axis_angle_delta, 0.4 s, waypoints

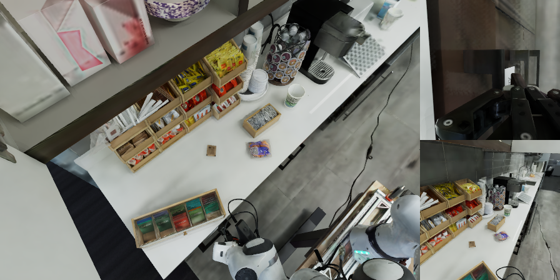R 398 404 -112, 42 -22 -88, -91 -1 -42, 0. Camera 390 517 1037, 33 -29 -90, -65 -76 0

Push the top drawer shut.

position: 0.9 1.1 -0.4; rotation: 0.21 -0.37 0.90 2.3; gripper: 0.0
